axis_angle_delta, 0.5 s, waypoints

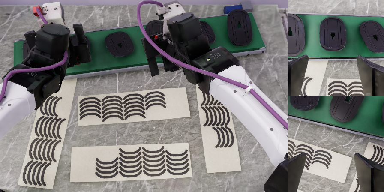R 411 -70 186, 66 30 -69, 41 -91 0, 85. L 425 202 186, 85 11 -52, 18 -98 9, 85. Camera 2 -5 863, 39 -1 -92, 3 -100 2

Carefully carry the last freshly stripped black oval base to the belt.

right position: 0.0 0.0 -0.1; rotation: -0.99 0.13 -0.01 0.3; gripper: 8.6
left position: 0.2 -0.2 0.4; rotation: -0.35 -0.90 -0.27 0.9; gripper: 8.6
